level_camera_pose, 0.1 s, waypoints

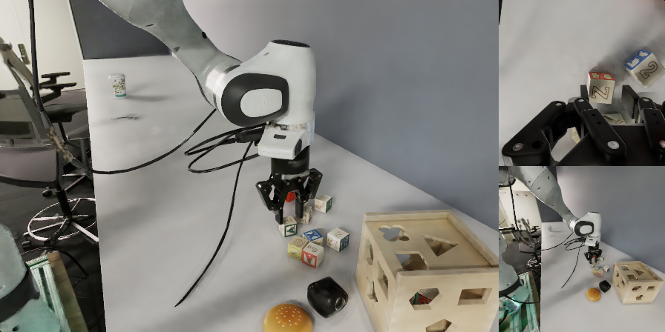R 68 414 593, 1 100 0, 92 -1 39, 43. Camera 458, -2 45 90, 100 4 0
R517604398501600500592499539043

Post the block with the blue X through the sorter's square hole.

R521595394500600500540500592043
